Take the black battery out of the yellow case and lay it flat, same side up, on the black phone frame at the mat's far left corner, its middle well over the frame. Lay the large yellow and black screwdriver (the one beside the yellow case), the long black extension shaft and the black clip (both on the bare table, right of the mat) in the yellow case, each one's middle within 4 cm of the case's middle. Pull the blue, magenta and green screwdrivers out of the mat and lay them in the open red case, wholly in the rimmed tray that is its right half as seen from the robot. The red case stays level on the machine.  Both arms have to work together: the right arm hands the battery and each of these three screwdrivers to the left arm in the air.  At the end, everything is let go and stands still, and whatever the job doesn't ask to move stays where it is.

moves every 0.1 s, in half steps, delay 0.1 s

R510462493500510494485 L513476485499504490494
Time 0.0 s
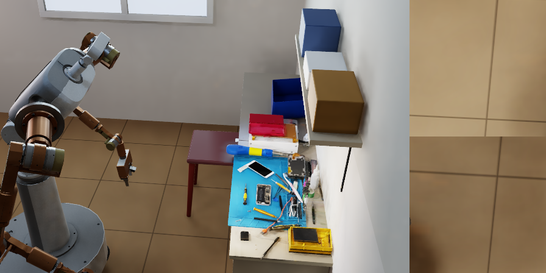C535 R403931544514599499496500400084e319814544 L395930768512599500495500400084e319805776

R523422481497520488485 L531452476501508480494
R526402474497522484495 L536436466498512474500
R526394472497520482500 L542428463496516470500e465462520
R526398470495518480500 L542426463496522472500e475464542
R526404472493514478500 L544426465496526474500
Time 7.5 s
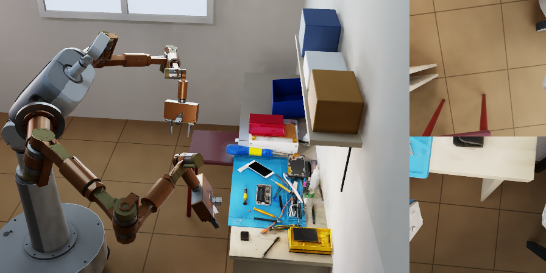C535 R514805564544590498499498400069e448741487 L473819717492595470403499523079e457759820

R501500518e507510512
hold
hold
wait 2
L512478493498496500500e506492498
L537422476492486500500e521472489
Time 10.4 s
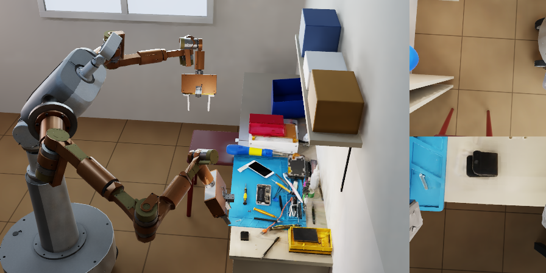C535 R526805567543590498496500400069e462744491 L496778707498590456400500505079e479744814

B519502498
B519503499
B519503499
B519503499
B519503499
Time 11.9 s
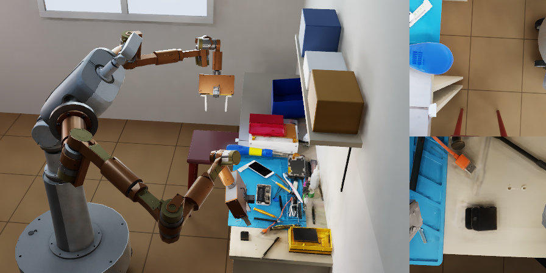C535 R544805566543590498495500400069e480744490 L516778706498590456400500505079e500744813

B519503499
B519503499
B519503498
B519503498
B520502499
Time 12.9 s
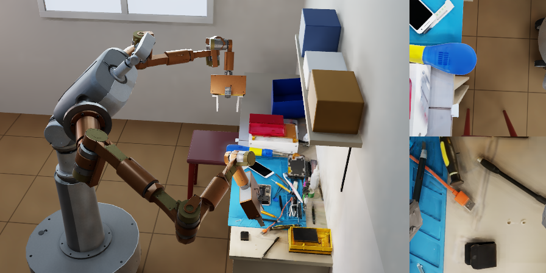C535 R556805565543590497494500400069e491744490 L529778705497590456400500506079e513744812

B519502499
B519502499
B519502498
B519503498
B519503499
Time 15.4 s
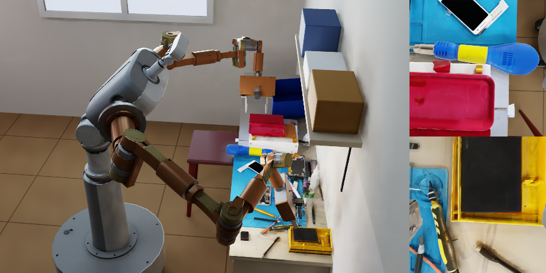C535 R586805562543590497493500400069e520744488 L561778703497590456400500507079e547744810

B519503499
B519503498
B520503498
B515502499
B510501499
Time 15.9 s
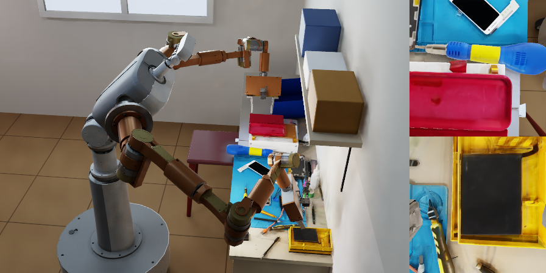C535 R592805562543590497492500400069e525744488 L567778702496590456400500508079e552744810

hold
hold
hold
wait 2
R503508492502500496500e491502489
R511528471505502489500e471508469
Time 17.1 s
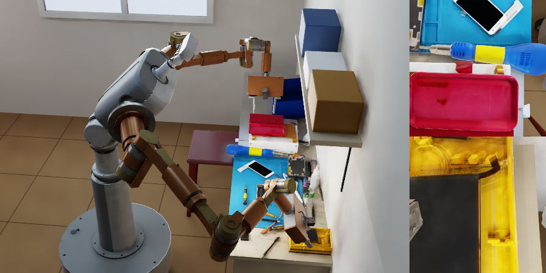C535 R597817547556583502492508401069e514746475 L568778702496590456400500508079e555745810

R500502496
hold
hold
hold
R500502500500500500474
R500504502500500500474
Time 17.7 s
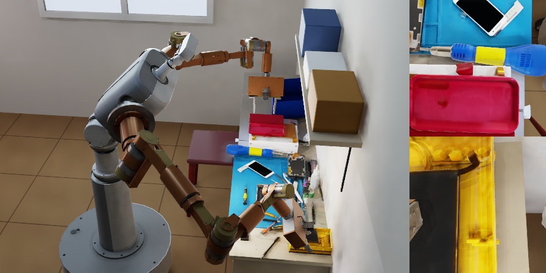C535 R597817546557582501491508401052e512746474 L568778701496590456400500508079e555745809

R500504504500500500491
R500504502
R500504502
R498504502
R498504504
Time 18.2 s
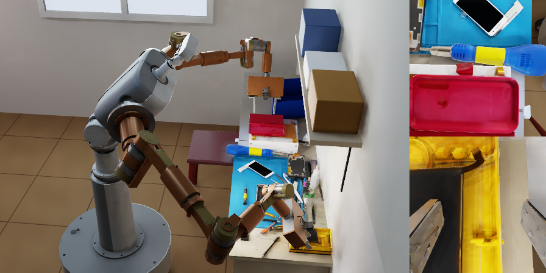C535 R596818547557582502492508401044e512747474 L568778701496590456400500508079e555745809

R500504504
R500506502
R500506502
R500504500
R500504500e504490502
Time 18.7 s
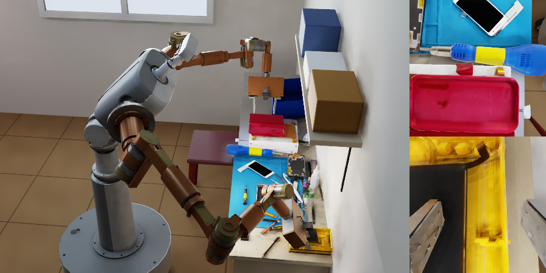C535 R596819548557582502492508401044e513747474 L568778701496590456400500508079e555745809

R500504500e504490502
R500504500
R500504500
R500504500
R500500500
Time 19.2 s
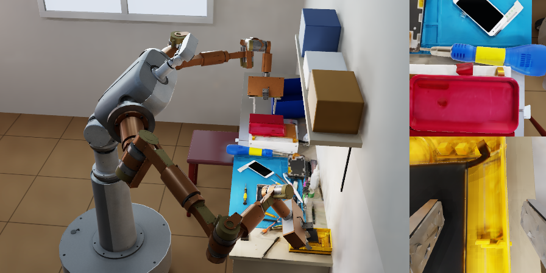C535 R597819548557582502492508401044e513746474 L568778701496590456400500508079e555745809

R500500500
hold
hold
R500502500500500500480
R500502500500500500480
R500500498498500500493
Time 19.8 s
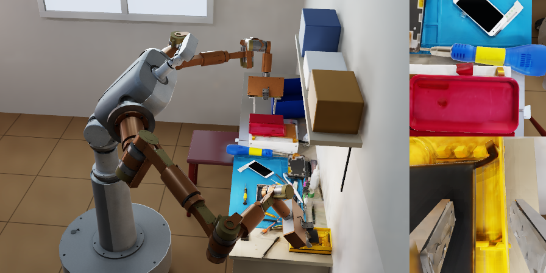C535 R597819548558582502492509401026e513746474 L568778701496590456400500508079e555745809

hold
R498486500
R500472500
R500480500
R502492502
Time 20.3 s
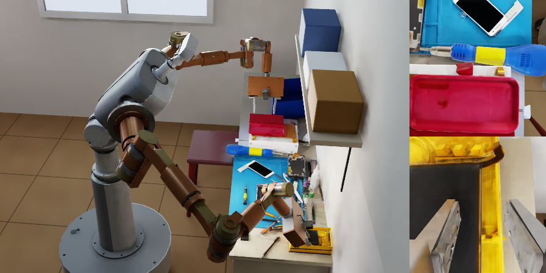C535 R596817548557582502492507401024e514745475 L568778701496590456400500508079e555745809

hold
hold
R486502516496500500500e511498509
R460504540488498501500e533494529
R457500547486496501500e540492534
R481496526492498501500e522496520
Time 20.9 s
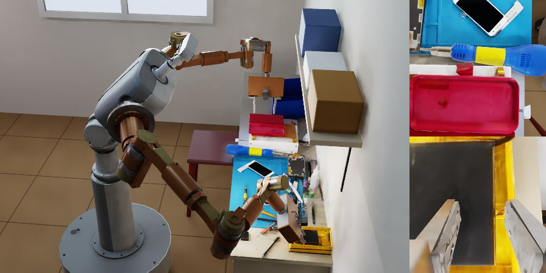C535 R590817554556583497493501400024e517744478 L568778701496590456400500508079e555745809

R499496506
hold
hold
hold
hold
R500502502500500498540
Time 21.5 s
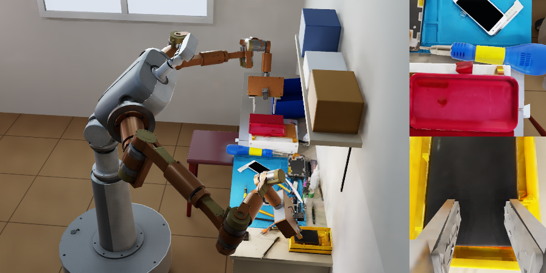C535 R590817556556583496494500400024e520744480 L568778702496590456400500508079e555745810

R500502504500500498540
R502502504500500500526
R502504504500500500505
R500504504
R500504504
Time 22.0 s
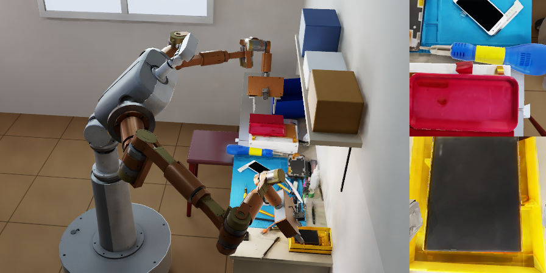C535 R591817556557582496493500400069e520744481 L568778702496590456400500508079e555745810

R500502504500502500500
R500502504e509490507
R502504504e509488505
R504500504
hold
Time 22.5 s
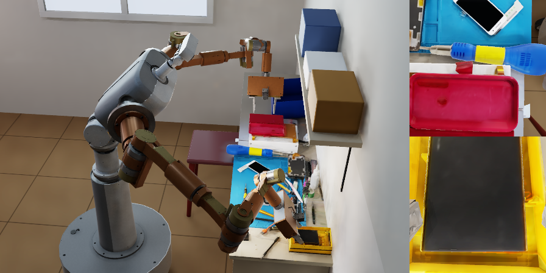C535 R590818556556583495492499400069e522744482 L568778702496590456400500508079e555745810

hold
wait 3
R500500504
R501500506
R500500504
hold
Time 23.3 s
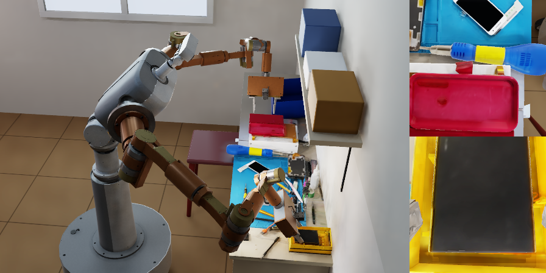C535 R591818558556583495492499400069e522744482 L568778702496590456400500508079e555745810

hold
hold
hold
R500500498
R500500496502500502500
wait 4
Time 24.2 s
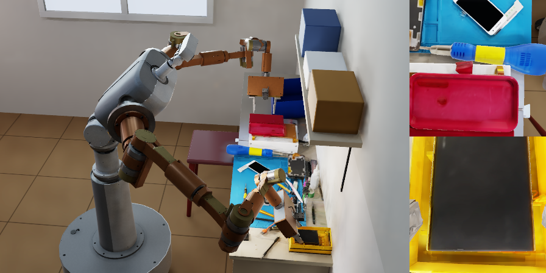C535 R590819557556583496492500400069e522743482 L568778702496590456400500508079e555745810

hold
R500502498
R500504500
hold
R500504500
R500504500
hold
R500504500
R500506500e500490498
Re500488498
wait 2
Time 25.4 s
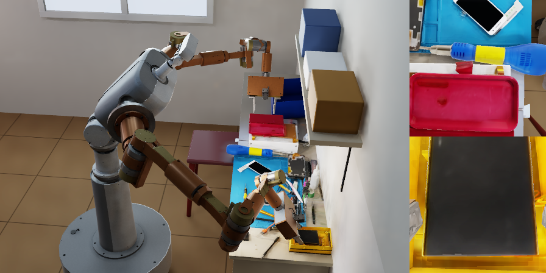C535 R591820557556583495492500400069e522743482 L568778702496590456400500508079e555745810

hold
R500500500502498500489
R500500500502498500489
R500500498500500500493
R500500500500500500493
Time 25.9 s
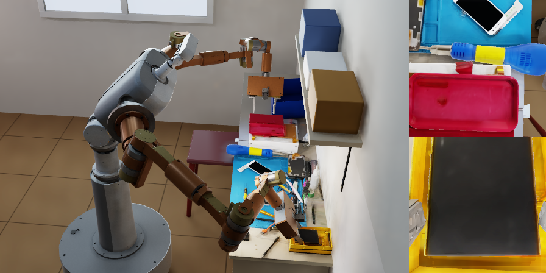C535 R591820558556583497493501400066e522742482 L568778702496590456400500508079e555745810

R500500500500500500493
R500488498
R500476496
R496460498500492500490
R488448505500482500490
R481440508500474500504
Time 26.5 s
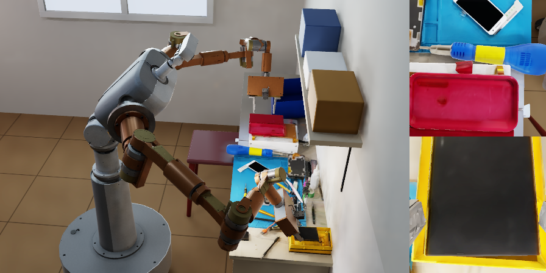C535 R589813557555583499499500400066e520738479 L568778702496590456400500508079e554745810

R475440511500470498500
R467436513500468498490
R459432516500466500490e467448469
R454424521500468500504e467446471
R448418521500468498500
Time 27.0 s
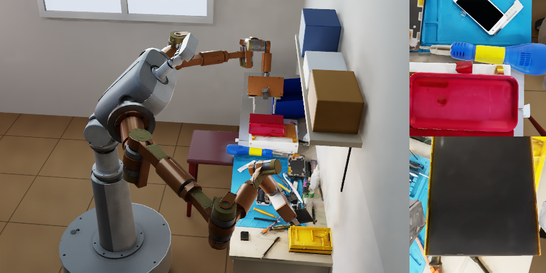C535 R580795562553583516530500404066e512728471 L568778702496590456400500508079e555745810

R444420524502470498490
R442420524502474500490
R467452513500486500504
R494486503
R500500500500500498490
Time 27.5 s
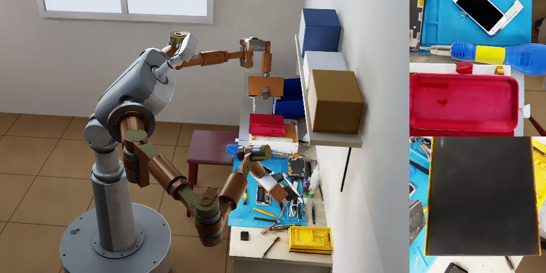C535 R569781567549583527547500412066e506721467 L568778702496590456400500508079e555745810

hold
R502500498500500500504
hold
R500500500500500500490
hold
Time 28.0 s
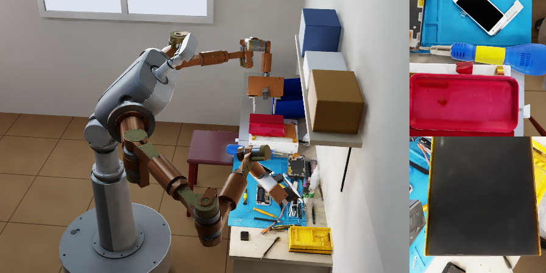C535 R569781566550583526547500412066e507721468 L568778702496590456400500508079e555745809

R500500500500500500504
R504504516500494500500e515504509
R514516563496478500490e550514537
R520532621494460503490e594528575
R516544673496446502504e618548608
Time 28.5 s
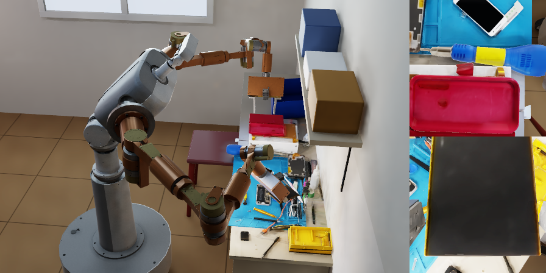C535 R570783574546584529556498417066e512724473 L568778701496590456400500509079e555745809

R500552707500440502500e621564634
R479554721502438504490e608576650
R463548707504444504490e586576646
R455538670506456503504e557566621
R467522606506474501500e530542577
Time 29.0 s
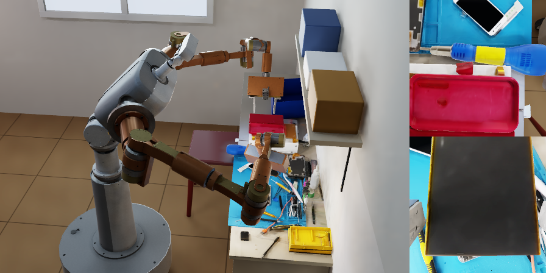C535 R568796626524584549590499457066e538739504 L568778702496590456400500508079e555745809

R484508542502490502490e511516531
R497502508
R500500500500500500504
hold
R500500500500500500490
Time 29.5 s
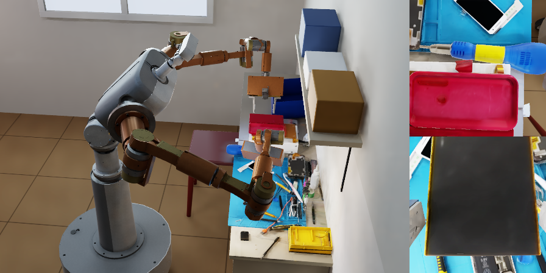C535 R565798635519583552593501464066e542744514 L568778702496590456400500508079e555745810

hold
R500500500500500500504 L504504476498504502500e512500481
L512512412492514505500e536502434
R500500498500500500490 L515522342487526507500e559502380
L509532296484532506500e563502343
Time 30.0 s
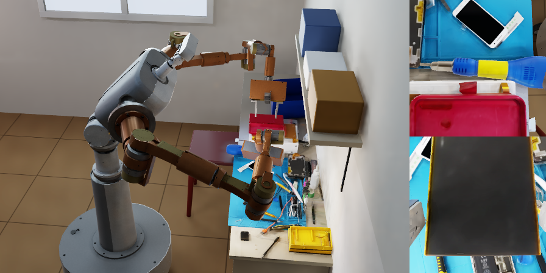C535 R565798636519583552594501465066e542744514 L571781685489587452402498517079e560745797

R500500500500502500504 L498538287484530504500e552498330
L491534318488526499500e534496352
R500500498500500500490 L491522384494516499500e517496402
L493508452498506500500e506498459
R500500500500500500504 L499500490
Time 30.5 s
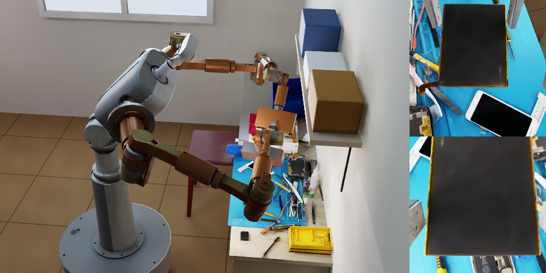C535 R565798634520583552593501463066e541744513 L569787647479582448407499536079e569745767

hold
R500500500500500500490
hold
R500500500500500500504
L497524490e499510492
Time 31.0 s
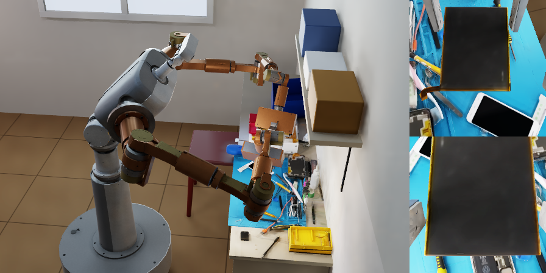C535 R565798634519583552593501464066e541744513 L569787647479582447407499536079e569746765

R500500502500500500490 L491568471504500498500e495530472
R500500502 L487578469e495534466
R500500500500500500504 L490540483e496518484
L498510498
R500500500500500500490
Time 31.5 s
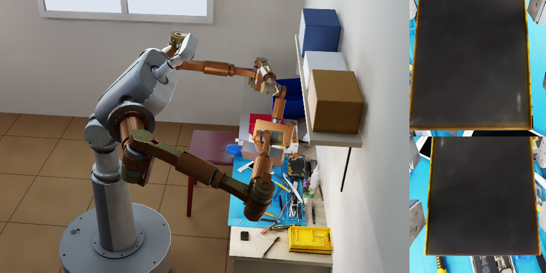C535 R565798634519583552593501464066e541744513 L567800642479584450407499536079e568750761

hold
R500500502500500500504
L500500500500500500480
R500500500500500500490 L500500500500500500480
L500500500500500500493
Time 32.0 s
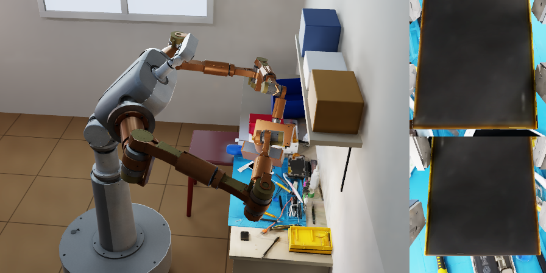C535 R565798634519583552593501464066e541744513 L568799642480584449407499536067e568750761

R500500500500500500504 L500500500500500500493
L500498500500500500493
R500500500500500500490
hold
R500498500500500500504
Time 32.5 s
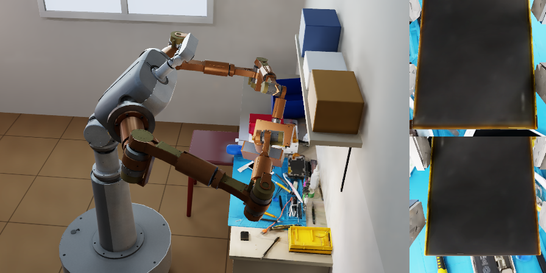C535 R565798634519583552593501464066e541744513 L568799642480584449407499536067e568750761

hold
R500500502500500500514
R500500500500500500512
R494462483
R487424467
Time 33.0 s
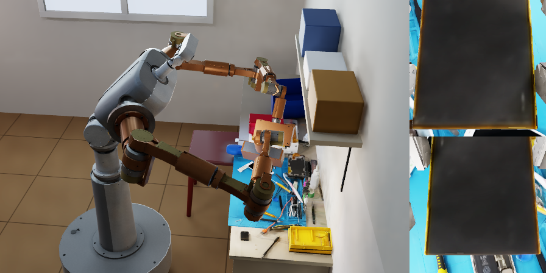C535 R564795634519583552593501464078e541743512 L568799643480584449407499536067e568750761

R494444479
R501484494
hold
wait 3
L544520522500492500490e498504518
L642562576500476502490e492512557
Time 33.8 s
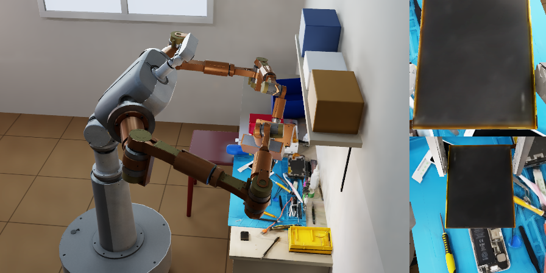C535 R563787631520582553593501464078e541738509 L571800643481583448406500535067e568750765

L713594633502462502504e486516584
L672584631502466500500e485514572
L573538565502484500490e492506535
L514508515
L500500500500500500504
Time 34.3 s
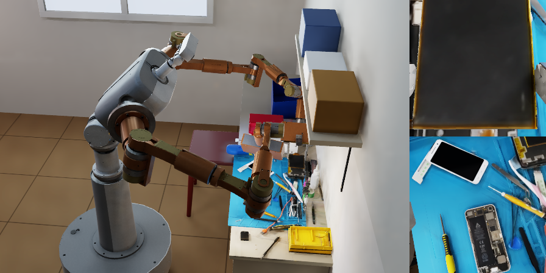C535 R564787632520582553593501464078e541738510 L603816667492585447401499514067e565752777

L500498498
L500500498500500500490
hold
L500500500500502500504
hold
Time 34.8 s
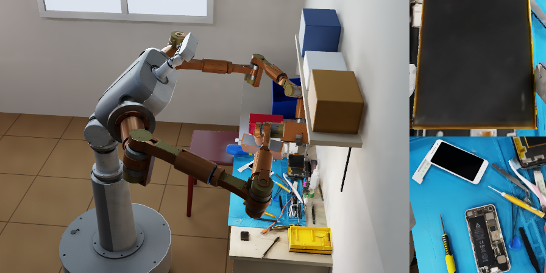C535 R564787632520582553593501464078e541738510 L603816666491584447401499515067e566752777

L500500498500500500490
hold
L500512500500500500504e498506500
L502538500e496518496
L500544500500500500490e495522494
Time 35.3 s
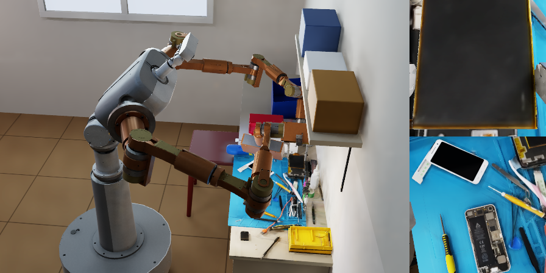C535 R564787632520582553593501464078e541738510 L603816666492584446401499514067e565753776

L498524500e498512498
L500506500500500500504
hold
L500500498500500500490
hold
